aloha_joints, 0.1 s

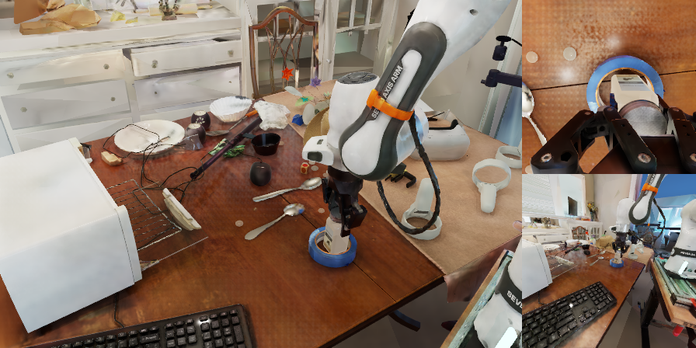R joints 6 4 -8 -160 -3 165 -66, 379 -13 73, 1 -1 -100, -92 40 -1, 43. Camera 4 642 694, 57 -61 -55, -73 -68 0
[0.098, 0.076, -0.131, -2.786, -0.044, 2.876, -1.150, 0.48]

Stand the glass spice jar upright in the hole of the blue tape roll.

[0.088, 0.113, -0.114, -2.770, 0.005, 2.892, -1.197, 0.02]
